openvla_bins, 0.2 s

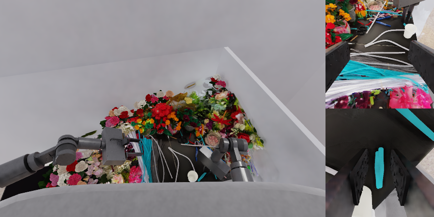R 254 370 908, -4 68 74, 66 57 -49, 24. L -121 194 775, 78 21 59, 27 74 -62, 68. Base. Camera 971, -2 -64 -77

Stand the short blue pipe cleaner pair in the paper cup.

127 132 129 127 127 128 61 128 128 128 128 128 128 185 128 128 128
